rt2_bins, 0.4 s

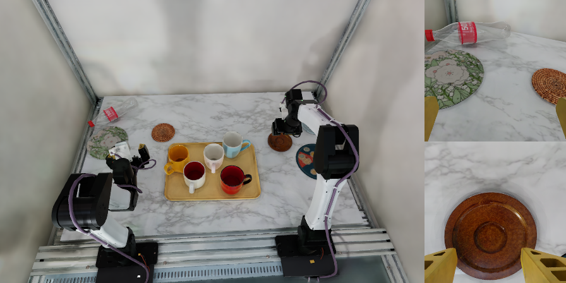R 448 -312 63, 29 -2 -96, -2 -100 2, 51. L 363 333 104, 96 20 -21, 22 -97 10, 93. Camera -166 36 897, 57 -4 -82, -5 -100 1

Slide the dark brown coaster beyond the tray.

0 128 128 129 127 128 128 116 128 128 128 128 128 128 0
